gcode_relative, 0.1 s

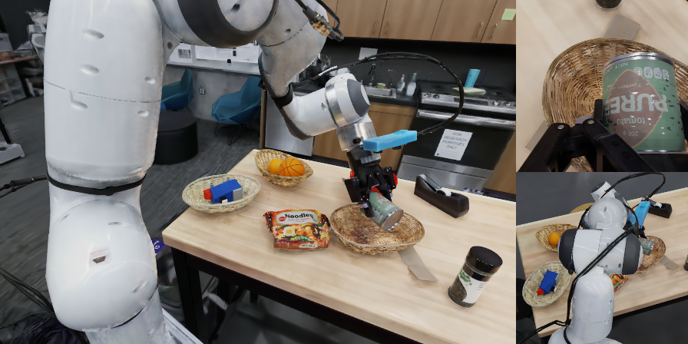R 501 -283 93, -26 -53 -81, -89 45 -1, 68. Camera -109 -322 497, 73 48 -49, 56 -83 2

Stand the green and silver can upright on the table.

G91 G1 X-9.9 Y-1.4 Z6.6 A3.9 B-1.3 C0.6 S27.5
